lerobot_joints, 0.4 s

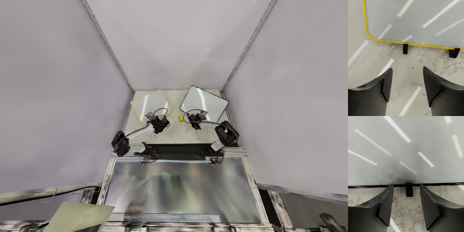R joints 36 89 39 -13 56 59, 308 -226 48, 70 -50 -51, -59 -81 -2, 46. L joints -48 72 46 -54 -57 -83, 236 225 119, 68 49 -55, 62 -79 6, 55. Camera -165 16 949, 50 2 -86, 1 -100 -2
{"right_j1.pos": 36.2, "right_j2.pos": 89.5, "right_j3.pos": 39.3, "right_j4.pos": -13.0, "right_j5.pos": 56.0, "right_j6.pos": 59.1, "right_grip.pos": 53, "left_j1.pos": -48.2, "left_j2.pos": 72.5, "left_j3.pos": 46.3, "left_j4.pos": -53.9, "left_j5.pos": -57.1, "left_j6.pos": -82.6, "left_grip.pos": 63}

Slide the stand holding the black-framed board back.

{"right_j1.pos": 44.4, "right_j2.pos": 85.3, "right_j3.pos": 45.0, "right_j4.pos": -37.8, "right_j5.pos": 56.5, "right_j6.pos": 72.7, "right_grip.pos": 60, "left_j1.pos": -48.2, "left_j2.pos": 72.5, "left_j3.pos": 46.3, "left_j4.pos": -53.9, "left_j5.pos": -57.1, "left_j6.pos": -82.6, "left_grip.pos": 64}
